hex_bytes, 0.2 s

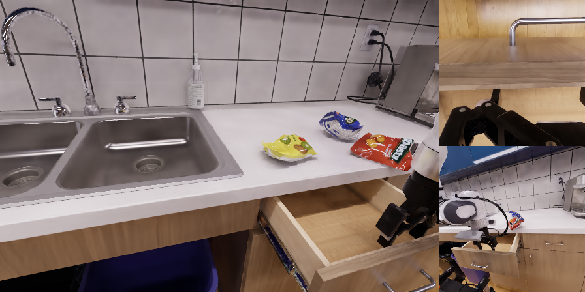R 393 360 309, -1 100 0, -96 -1 -28, 87. Camera 469, 2 45 89, 100 -5 0

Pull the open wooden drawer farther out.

820800800800800800009
